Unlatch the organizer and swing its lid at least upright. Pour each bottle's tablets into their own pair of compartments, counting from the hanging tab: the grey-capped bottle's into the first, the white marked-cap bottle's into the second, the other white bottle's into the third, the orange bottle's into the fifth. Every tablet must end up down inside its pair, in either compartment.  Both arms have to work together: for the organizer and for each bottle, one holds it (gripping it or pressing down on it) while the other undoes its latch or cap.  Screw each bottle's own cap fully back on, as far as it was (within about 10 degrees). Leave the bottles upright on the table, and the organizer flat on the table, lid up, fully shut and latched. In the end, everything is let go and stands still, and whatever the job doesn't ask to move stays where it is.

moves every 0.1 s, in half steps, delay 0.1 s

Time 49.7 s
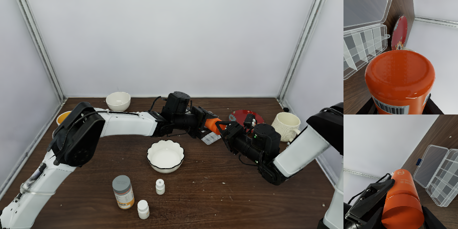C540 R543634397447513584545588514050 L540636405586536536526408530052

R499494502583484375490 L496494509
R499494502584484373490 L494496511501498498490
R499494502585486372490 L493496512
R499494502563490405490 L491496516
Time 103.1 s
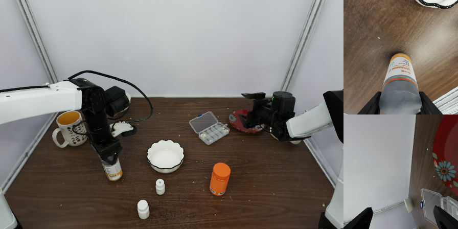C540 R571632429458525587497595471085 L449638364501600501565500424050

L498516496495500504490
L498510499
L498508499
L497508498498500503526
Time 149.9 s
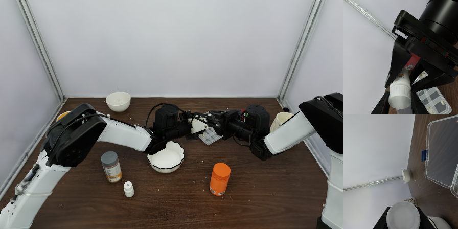C540 R537633412435516574500598479031 L534631405583512554536563431028

R514500505 L500500500369486415490
R517500508500504500490 L500500500401488436490
R518500509 L500500500435492457490
R528498513500508500490 L500500500463496475490
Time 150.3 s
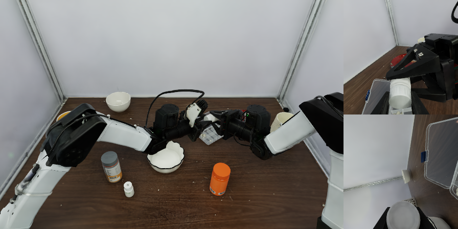C540 R539633412436516575499598478031 L534632405583512554553510416028

R532498514502508501490 L500500500480498487490
R537496517502510501490 L500500500487498490490
R540496520502510501490 L500500500492498494490
R528496513502508501490 L499500502495498496490
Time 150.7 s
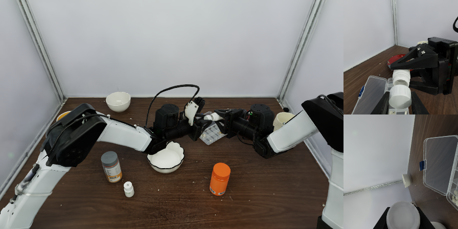C540 R543633415439517577499598478031 L534631405583512554554502416028

R514496505
R503496500
R498496499
R498496499
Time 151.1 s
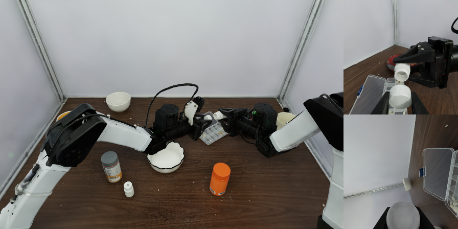C540 R547633416442517579498598478031 L534631405583512554555499416028

R498496499
R498496499
R498496499
R498496499
R497496498
R497496498
R497496498
R498498496
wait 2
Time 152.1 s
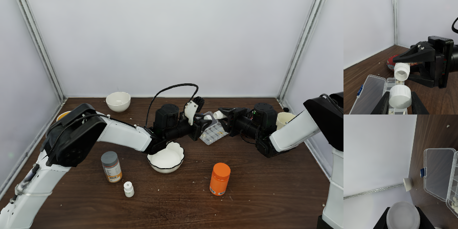C540 R546632416442516580498598479031 L534631405583512554555499416028

hold
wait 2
R529516514504524485490 L489536492482502524490
R556530529507548470490 L476570485466502549490
R561548533508556459490 L467574481456500562490
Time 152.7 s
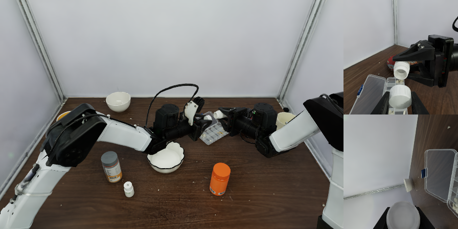C540 R547632417445516582498598480031 L534633405583516554554499416028

R557564530506554452490 L461558479457500565490
R544582521499540454490 L462536481459500562490
R535588513493530460490 L457530481462500561490
R528574509491518471490 L470512490469500552490
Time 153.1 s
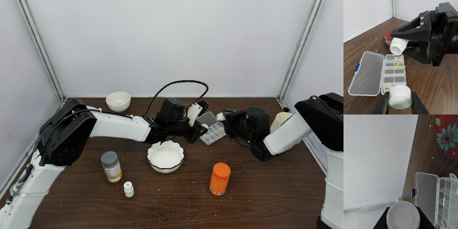C540 R553641421469522592513597481031 L530640402573549546554499416028

R521558506493512480490 L480500497475500544490
R514544505494506485490 L484506501482500531490
R509536504494504488490 L484534498484500525490
R505526504497502490490 L477578491482500524490
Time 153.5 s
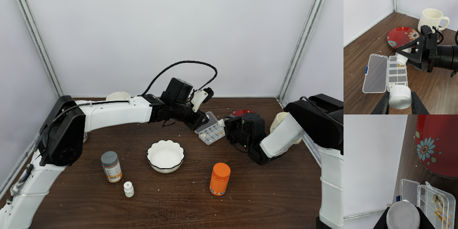C540 R555647421474527593518596477031 L531628404569557545554501416028

R505520504498502493490 L480590490482500524490
R503518502498500493490 L486574495487500518490
R502514504498500493490 L488562496489498514490
R502514504499500494490 L491548498490498510490
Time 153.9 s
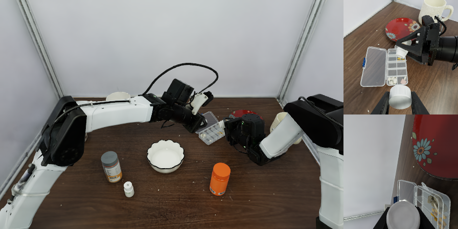C540 R555648421474528593519595477031 L529635402565563542554501416028

R502514504499500494490 L496526499494498505490
R502512504
R502504504 L503488502
R502496504 L505484504
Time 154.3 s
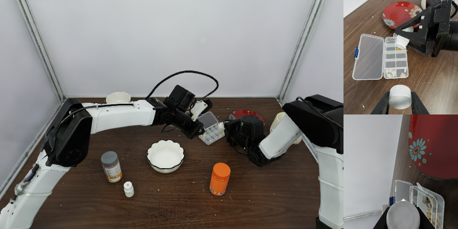C540 R555650420475529592521595476031 L528641401561568540554500416028

R501494506 L505486504
R501494506 L504490501
R501494506 L503492502
L502496501
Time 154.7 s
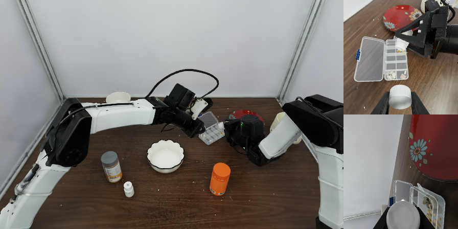C540 R555650421475529592522595476031 L528640402562568540554500416028

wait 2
L502496501
R501502498500500493490
R501504498501496488490
R498504499503494482490
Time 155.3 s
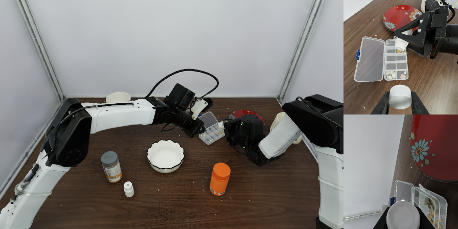C540 R555650421475529593522595477031 L528640402562568540554500416028

R497504498503492480490
R495504496505490476490
R492506497505488474490
R491506496506486472490
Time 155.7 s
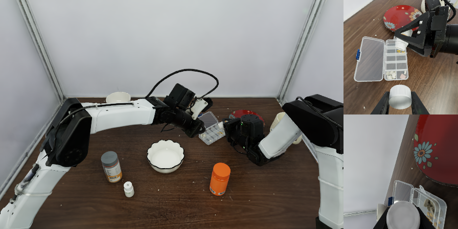C540 R555650421475528593533592480031 L528640402562567540554500416028

R489504494506484472490
R486506495507482470490
R486506495507480468490
R485506494508480466490
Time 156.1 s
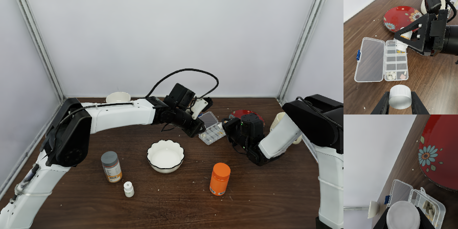C540 R555650421474529592546588486031 L528640402562567540554500416028

R485504494508480469490
R485506494508480469490
R485504494507480470490
R485504494507480470490
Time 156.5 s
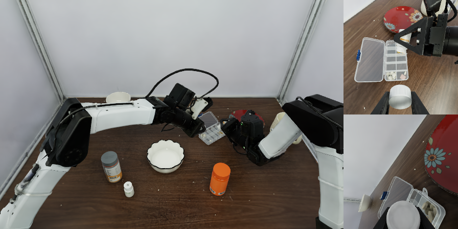C540 R554650421472529592559580493031 L528640402562567540554500416028

R485504494509480472490
R485504494509480472490
R485504494509480472490
R483504492509480472490
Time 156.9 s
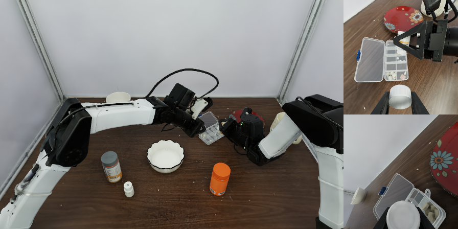C540 R553650420469529591570572501031 L528640402562567540554500416028

R483504492509480472490
R482504491510478470490
R482504491510476470490
R480504490514474461490
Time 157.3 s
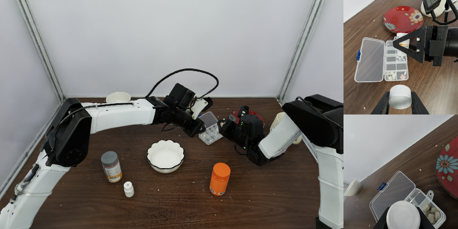C540 R551650420466529590578561510031 L528640402562567540554500416028

R480504490516472455490
R484504491515478464490
R488504493508484476490
R486482492507486490490
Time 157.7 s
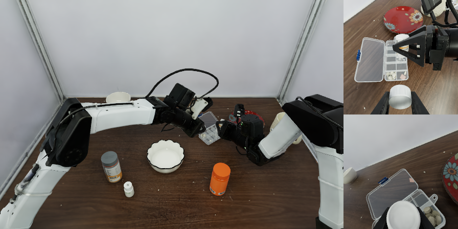C540 R550650419464529589586547520031 L528640402562567540554500416028

R483458492508486499490
R480436490497488528490 L517468510518502476490
R478414489487492555490 L534436521536502452490
R480408487471494586490 L532430517543502439490
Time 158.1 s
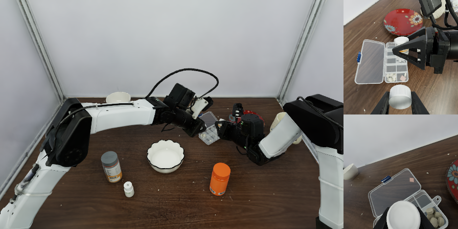C540 R548646419459527587583550524031 L530640403566562543554500416028

R481418486457496605490 L528414513543500435490
R485438484445496618490 L524390511546500432490
R484452481437496622490 L523378509545500429490
R486460479431498626490 L519402504538500439490
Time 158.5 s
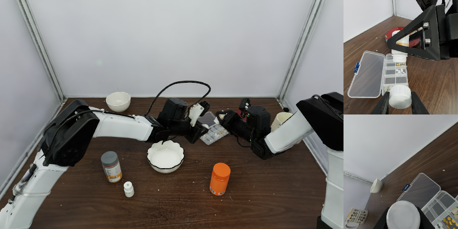C540 R547638419450521584550586508031 L533640404578538551554501416028

R488462479430500625490 L514436501529500447490
R490464483450500595490 L508462496519500464490
R492466484469498562490 L502492497510500480490
R492470484485496536490 L499518494503500492490
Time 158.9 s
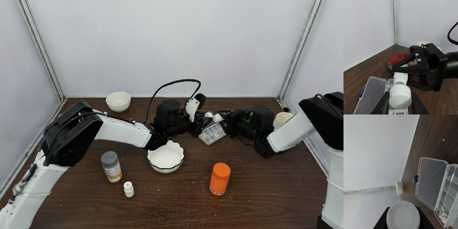C540 R547636418445519581510598484031 L534628406583514554555500416028

R494474485492494521490 L498528493
R495476486498494513490 L498532493
R495476486500494510490 L495536494495500504490
R495480486501496506490 L496536495494500505490
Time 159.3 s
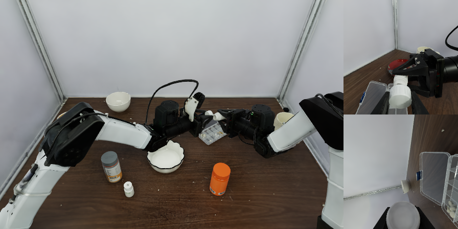C540 R546634417443517580499598479031 L534628406583509555555500416028

R498488489 L497526498
R502502491 L498510499
R502512494
R502514497
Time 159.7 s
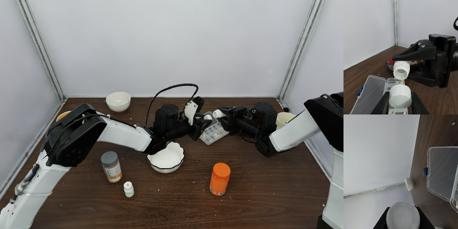C540 R546631416441515580497598480031 L534631405583512554555499416028

R500510500
R502508501
R500506500
R502506501
R502506501
R502506501
R502506501
R500506500
R502506501
R500506500
R502506501
